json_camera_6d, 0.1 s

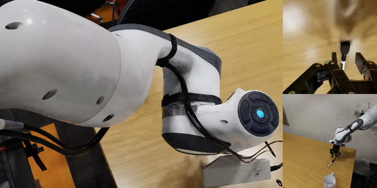R 151 120 846, -6 27 96, -99 10 -9, 38. Camera 798, 0 -59 -81
{"arm": {"position": [0.151, 0.120, 0.846], "rotation": [0.118, 0.957, -0.265, -0.991, 0.098, -0.091], "gripper": 0.038}}

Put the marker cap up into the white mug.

{"arm": {"position": [0.148, 0.116, 0.847], "rotation": [0.133, 0.979, -0.152, -0.989, 0.120, -0.092], "gripper": 0.038}}
